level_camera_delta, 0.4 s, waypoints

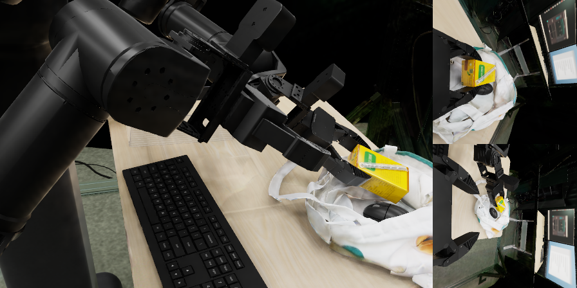R 125 323 540, 72 59 36, 42 3 -91, 94. L 275 471 706, 83 54 -14, -29 19 -94, 61. Camera 553, 0 51 86, 100 0 0

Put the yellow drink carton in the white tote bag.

L503510497500500500512
